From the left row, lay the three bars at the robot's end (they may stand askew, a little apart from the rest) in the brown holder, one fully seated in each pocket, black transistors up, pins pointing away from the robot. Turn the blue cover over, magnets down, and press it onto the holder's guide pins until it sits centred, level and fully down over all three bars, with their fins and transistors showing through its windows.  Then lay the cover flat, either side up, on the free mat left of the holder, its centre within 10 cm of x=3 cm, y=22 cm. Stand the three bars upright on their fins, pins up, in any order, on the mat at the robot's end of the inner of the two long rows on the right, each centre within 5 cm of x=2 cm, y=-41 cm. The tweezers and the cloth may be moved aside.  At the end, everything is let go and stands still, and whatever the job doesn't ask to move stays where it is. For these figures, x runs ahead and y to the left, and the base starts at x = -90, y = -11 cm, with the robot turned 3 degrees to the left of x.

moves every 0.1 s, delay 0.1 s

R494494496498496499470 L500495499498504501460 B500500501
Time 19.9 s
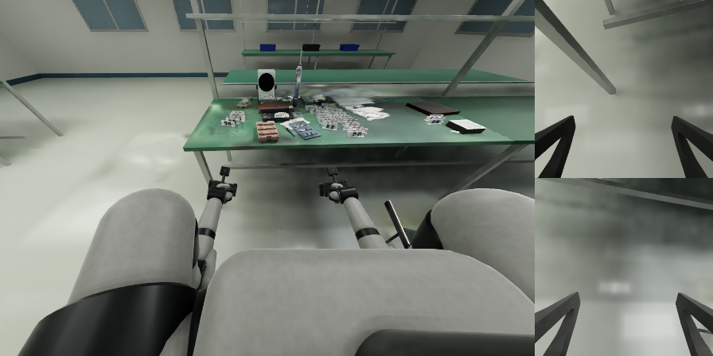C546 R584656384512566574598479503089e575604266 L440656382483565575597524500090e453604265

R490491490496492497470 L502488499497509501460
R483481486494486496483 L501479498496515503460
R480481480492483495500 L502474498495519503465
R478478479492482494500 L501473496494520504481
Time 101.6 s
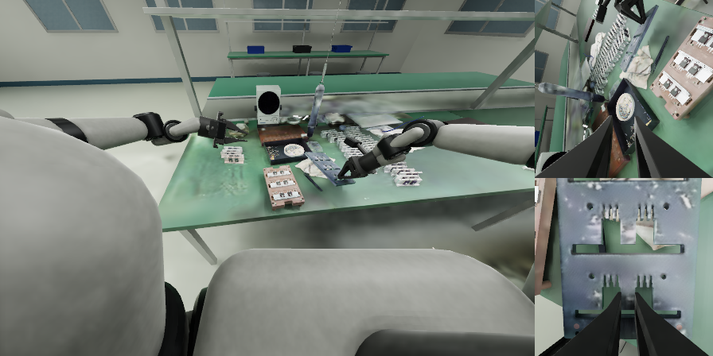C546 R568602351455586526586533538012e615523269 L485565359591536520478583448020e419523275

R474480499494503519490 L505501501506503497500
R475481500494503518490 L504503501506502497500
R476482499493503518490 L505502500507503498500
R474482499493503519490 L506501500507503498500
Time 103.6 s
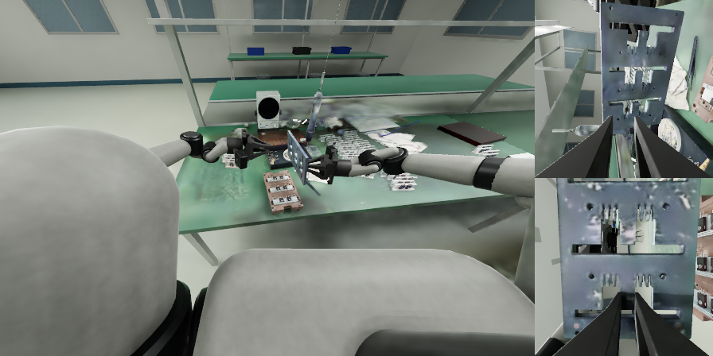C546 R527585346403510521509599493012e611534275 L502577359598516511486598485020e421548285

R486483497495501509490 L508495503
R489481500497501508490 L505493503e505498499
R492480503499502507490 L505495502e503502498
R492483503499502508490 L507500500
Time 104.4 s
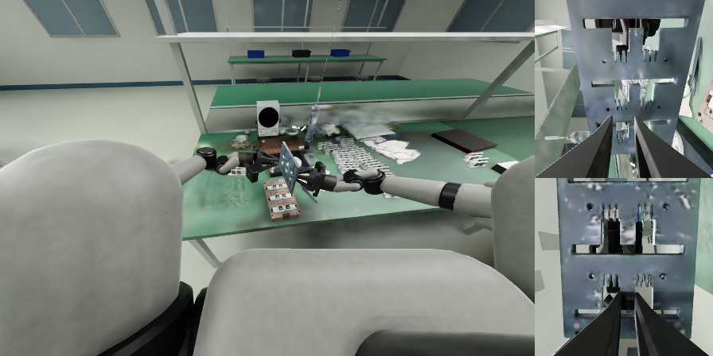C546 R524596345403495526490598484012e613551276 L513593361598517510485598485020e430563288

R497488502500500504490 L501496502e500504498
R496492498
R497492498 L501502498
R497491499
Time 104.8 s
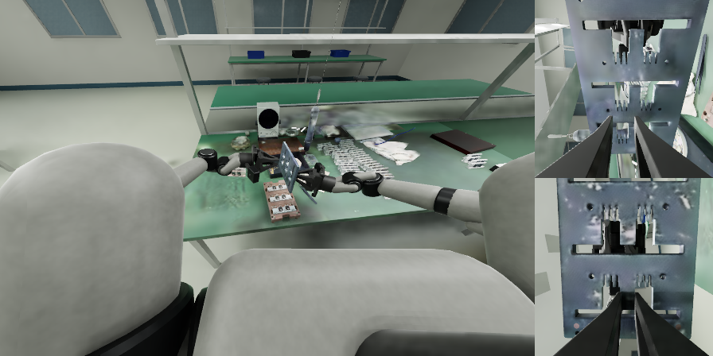C546 R526595343404493526488598483012e615553273 L515593358598516513486598485020e433565284

R497491499
R498493500
R499495500
R499496501
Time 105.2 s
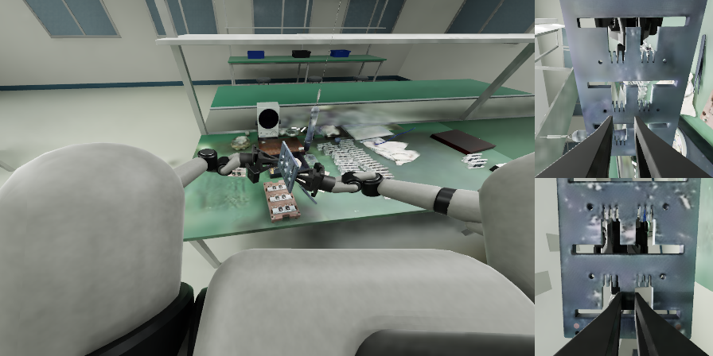C546 R525594342404492526487598483012e615553273 L515593358598516512486598485020e433565284

R499496501
R499497501
R500497501
R500497501
R500498501
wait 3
L503500499
L505500498
L507501498499499500500
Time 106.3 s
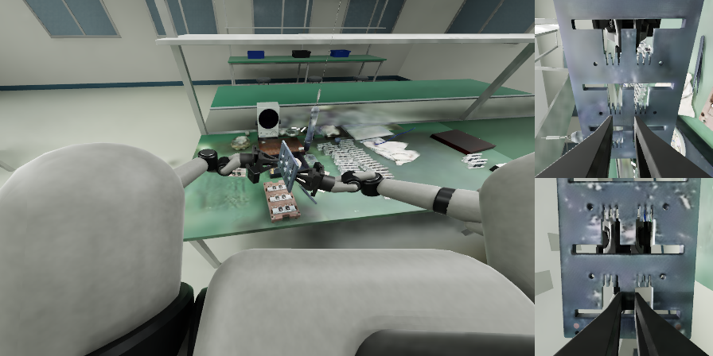C546 R525594342404491525486598483012e615553273 L515594357598516511485598485020e433565284

L507501499
L507500499
L505500500
L506500499
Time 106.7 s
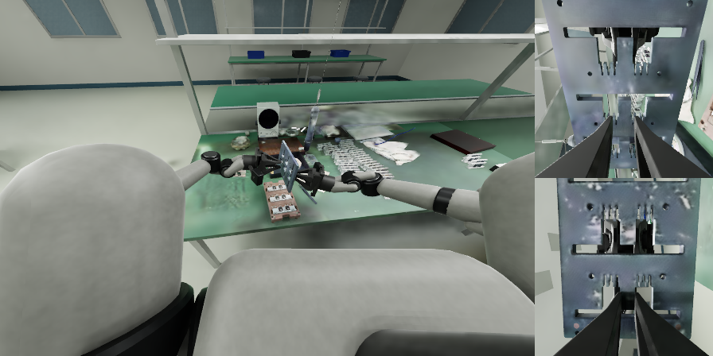C546 R525594342404491525486598483012e615553273 L518594356598517512485598484020e433566284

L507500499
L508501499
L506500500499500499500
L506500501
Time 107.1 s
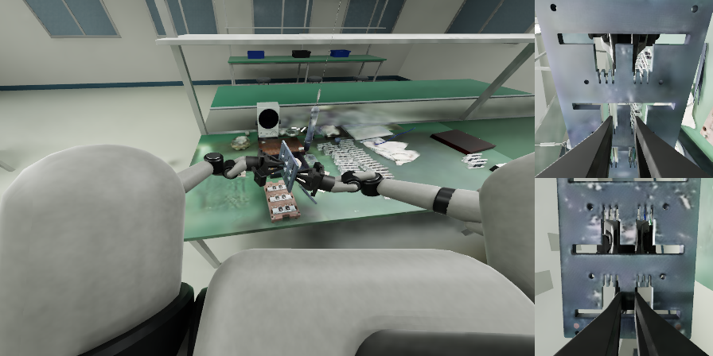C546 R525594342404491525486598483012e615553273 L521595356598516512486598484020e434566284

L506500502
L505500502
L502500502
L500500502
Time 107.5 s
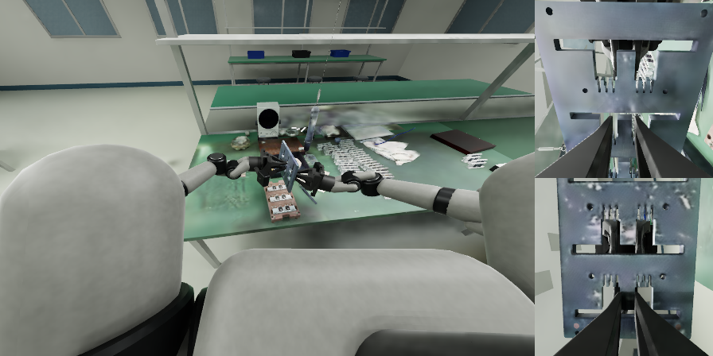C546 R525594342404491525486598483012e615553273 L523595355598515511487598483020e435567284

L499500502
L499500502
L499500502
L499500502
L499500502
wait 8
L499499501501499501500
L499499502
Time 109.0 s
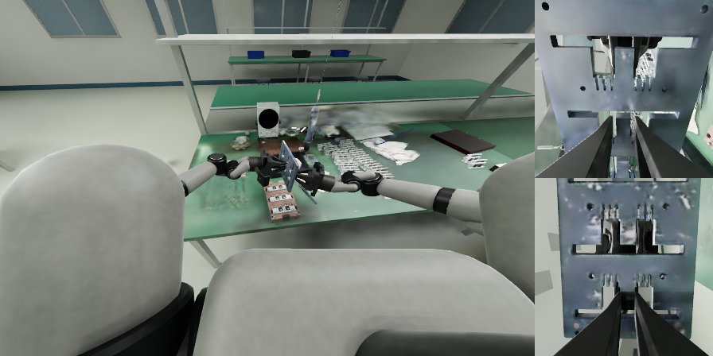C546 R525594342404491525486598483012e615553273 L523595357598516513487598483020e435567284

hold
hold
hold
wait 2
L500499500501500500480
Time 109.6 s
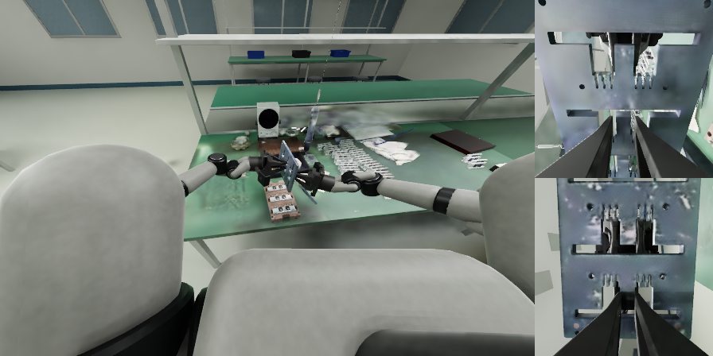C546 R525594342404491525486598483012e615553273 L523595357598516513486598483020e435567284

L500498500501500500480
L500498500500500500489
L500498500500500500489
L500498500500500500489
L500498500
L500498500
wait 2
R500499500500500500514
R500499500500500500510
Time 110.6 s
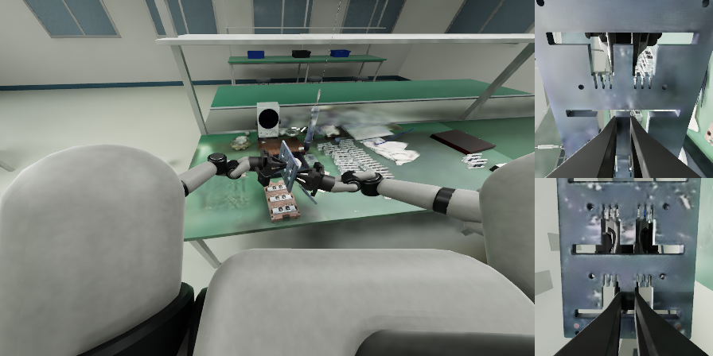C546 R525594342404491525486598483012e615553273 L523596357598516513486598484012e435567284

R500499500500500500509
L500498500
L500498500
hold
R512502495
R525503492
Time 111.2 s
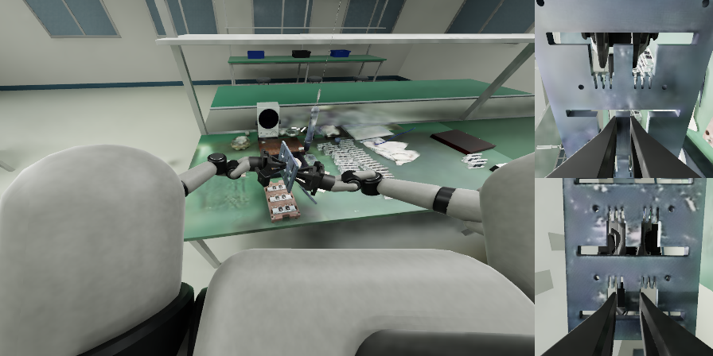C546 R525593343404490525486598484021e616553273 L523596356598517513485598484012e435567284

R532506494507499498500
R531509498515498495500
R522512501517497494538 L500501499499501503490
R514511501517496495538 L499502498499501507490
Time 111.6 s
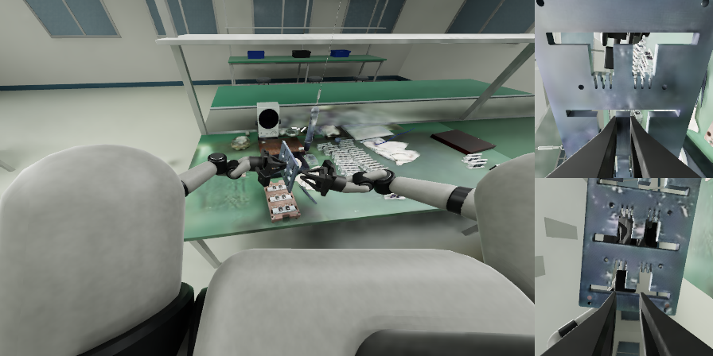C546 R535594341403490521489599498028e618551271 L523596356598517512485598484012e435567284

R510510503518496495525 L499501498498502512490
R507509505518497495506 L499499498497502514490
R506508504518497495500 L499497498498503515490
R507509505519497495500 L499498497498503516490
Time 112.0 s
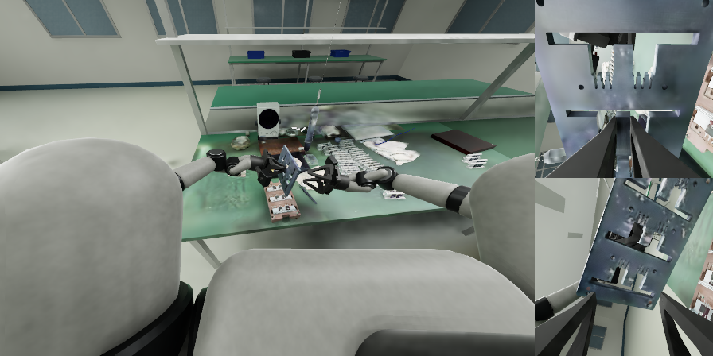C546 R539597342401492513496597523058e617553271 L523599354593534508468593480012e434561285

R508509505519496495500 L499499497498502516490
R507509505518496495500 L500498497498502515490
R506508504518496496500 L500498497497503515490
R507508505519497496500 L500499497497503515490
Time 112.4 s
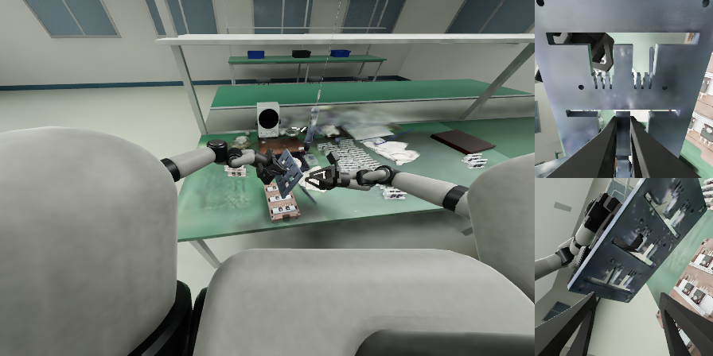C546 R541600345400497505500587549058e617555271 L522602352583555503447582478012e433553287

R507509505518497495500 L500499498498503515490
R507510504518497495500 L500499498498503515490
R507508504519496495500e499510498 L502499497497503515490
R507509504519496495500 L503499497497502515490
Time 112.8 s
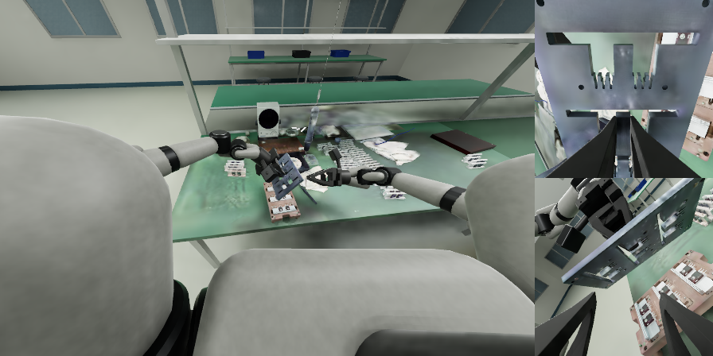C546 R544603347400503500502571571058e616557272 L520604351568573497429566477012e435546290

R506510503518496495500 L503499497497503516490
R505509503518496496500 L503499496497503515490
R507509505518497496500 L503499497497503515490
R508509505518497495500 L502499496497503515490
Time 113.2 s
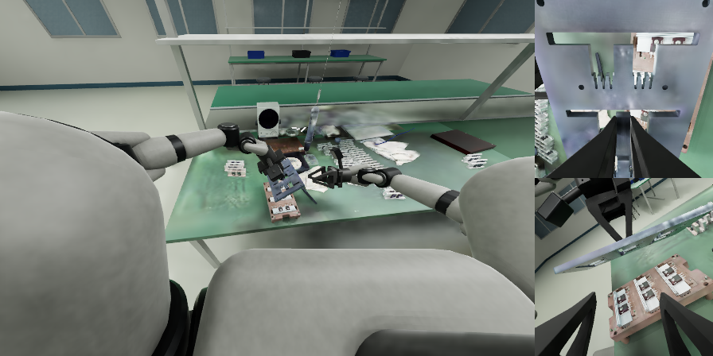C546 R546606349401510496501549587058e616561271 L520606348550586491415547476012e438541293

R507511504518496495500 L502500497498503515490
R506512504519496495500 L503501496498503515490
R505514504519497495500 L503502496497503516490
R504515503518497495500 L503503495496504516490
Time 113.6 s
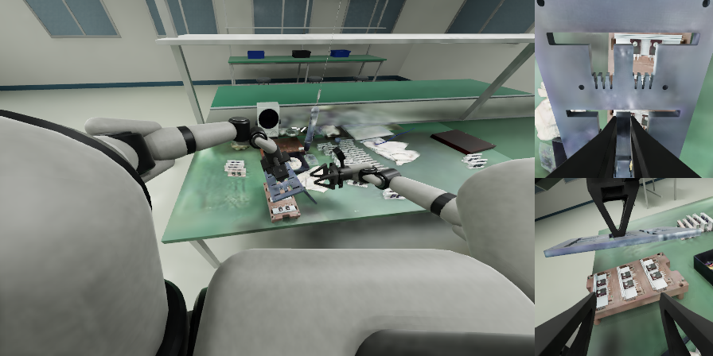C546 R549610352402520494498519598058e614565272 L518609347526595485405522478012e444538297

R501524503516497496500 L504506495497504515490
R498531503515497497500 L504508495497503514490
R496524500508498498500 L504504497498502509490
R493520498 L504507499500501504490
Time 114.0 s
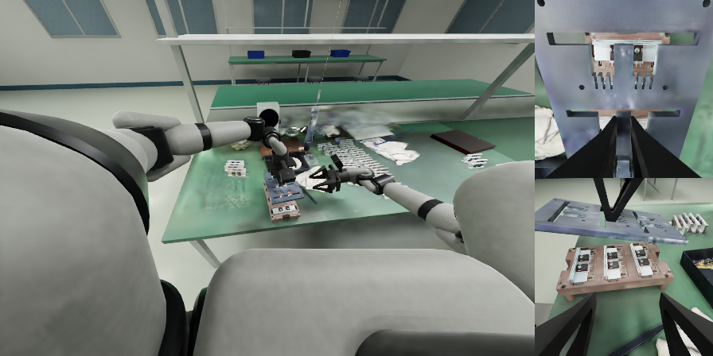C546 R549618353403525495495501600058e611570273 L518612345508598481402505481012e450537300

R495518499 L503511500502500501490
R495518500 L502514500
R495515499 L503513499501500501490
R497513498 L504508500e505499502
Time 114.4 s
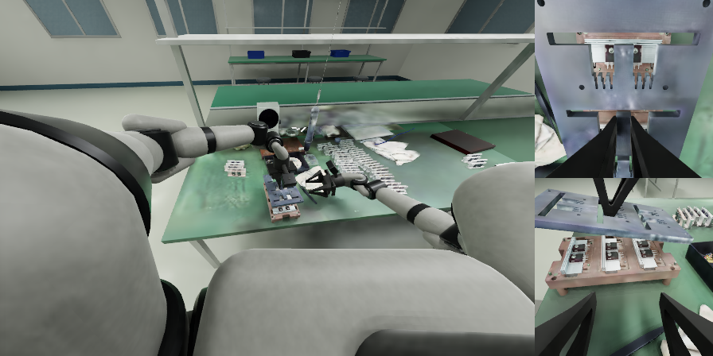C546 R547624353404526495495499600058e607575274 L518617345505598481402501481012e452539300

R498510498 L504505501
R498509499 L503503502502501500490
R498509499 L503503501
R498509499 L504504500
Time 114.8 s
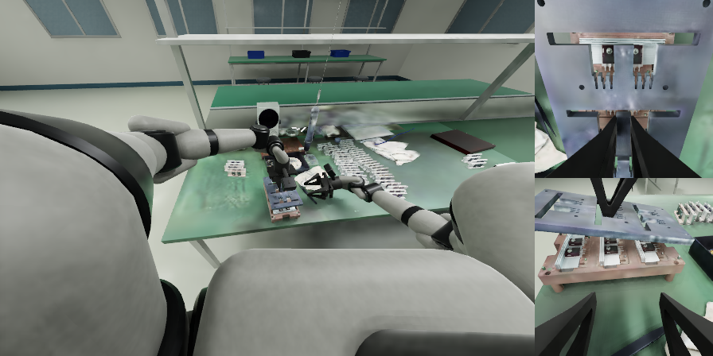C546 R546628353404526495495499600058e605577275 L518620345504598482402501481012e453540301

R499509499 L504505500
R499506499 L503504500501500500490
R500503498 L503501500
R501502498 L503499501
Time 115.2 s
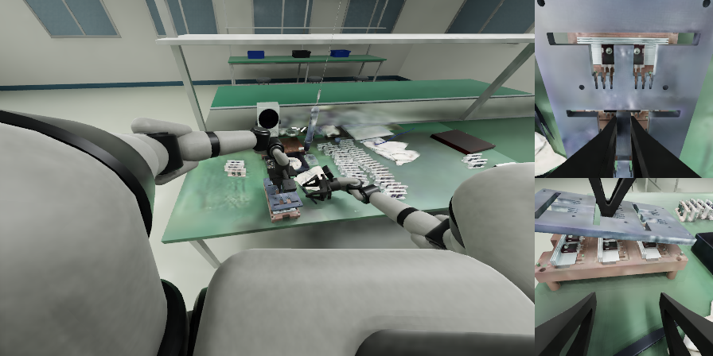C546 R545630353404526495495500600058e603578275 L518622344503598483402500481012e453540301

R501502498 L503498501
R501502499 L504498501
R501502499 L503498501
L503497501
L502498501
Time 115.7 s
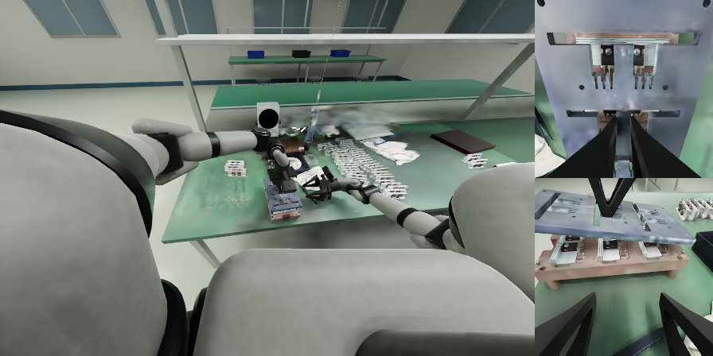C546 R545630353404526495495500600058e603579275 L519622344503598483402500482012e453540301

L502498501
L501498500
hold
hold
